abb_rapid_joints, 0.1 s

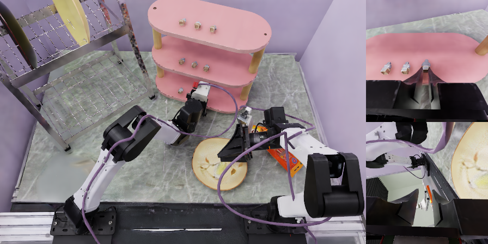R joints 1 79 37 -34 -70 13, 183 -136 141, 5 94 -33, 0 -33 -94, 31. L joints -47 139 79 50 -26 -3, 473 -88 52, 93 -34 -15, -34 -94 -1, 13. Camera -174 7 947, 51 -2 -86, -1 -100 1
T_ROB_R: MoveAbsJ [1.3,79.4,36.6,-34.0,-70.3,13.2], vmax, fine, tool0;
T_ROB_R: g_MoveTo 31.2;
T_ROB_L: MoveAbsJ [-47.0,138.8,79.2,49.9,-26.5,-3.4], vmax, fine, tool0;
T_ROB_L: g_MoveTo 13.0;

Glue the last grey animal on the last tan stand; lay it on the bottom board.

T_ROB_R: MoveAbsJ [1.3,79.3,36.4,-33.4,-71.2,13.6], vmax, fine, tool0;
T_ROB_R: g_MoveTo 31.9;
T_ROB_L: g_MoveTo 7.5;
